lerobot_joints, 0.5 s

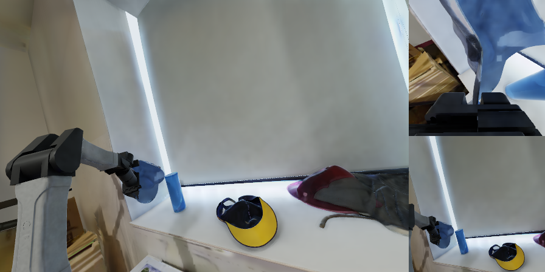R joints 43 106 83 -19 -8 -6, 346 349 157, 44 61 -66, 80 -60 -2, 5. Camera 38 -399 354, 80 60 2, 58 -77 -26
{"j1.pos": 42.9, "j2.pos": 105.8, "j3.pos": 82.8, "j4.pos": -19.1, "j5.pos": -8.2, "j6.pos": -5.9, "grip.pos": 7}

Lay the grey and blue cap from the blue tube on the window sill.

{"j1.pos": 51.3, "j2.pos": 117.6, "j3.pos": 93.4, "j4.pos": -34.2, "j5.pos": 17.2, "j6.pos": -10.4, "grip.pos": 0}
